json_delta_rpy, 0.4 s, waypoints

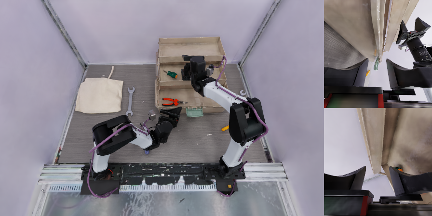R 532 -124 227, 93 2 -36, -36 0 -93, 79. L 296 -85 103, 93 -31 -18, 17 -5 98, 59. Camera -112 -5 864, 49 1 -87, 0 -100 -1

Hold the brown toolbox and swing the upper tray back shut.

{"right": {"position": {"x": 0.0, "y": 0.0, "z": 0.1}, "rotation": {"roll": 0.0, "pitch": 0.1, "yaw": 0.0}}, "left": {"position": {"x": 27.9, "y": -11.5, "z": -11.4}, "rotation": {"roll": 2.5, "pitch": 1.0, "yaw": -1.3}}}
